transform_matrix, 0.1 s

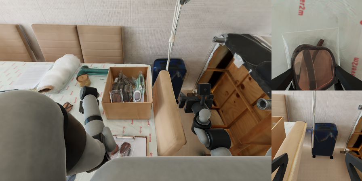R 486 -197 225, 98 0 -18, 1 -100 4, 89. L 544 317 15, 33 4 -94, 10 -99 -1, 48. Base. Camera 64 61 683, 70 0 -72, 0 -100 0
right matrix: 0.184 0.010 0.983 0.486 0.042 -0.999 0.002 -0.197 0.982 0.041 -0.185 0.225; gripper: 0.089
left matrix: 0.938 0.102 0.332 0.544 0.093 -0.995 0.043 0.317 0.335 -0.010 -0.942 0.015; gripper: 0.048
base: 0.000 0.000 0.000

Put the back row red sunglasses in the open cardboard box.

left matrix: 0.936 0.102 0.336 0.545 0.093 -0.995 0.045 0.318 0.339 -0.011 -0.941 0.018; gripper: 0.042
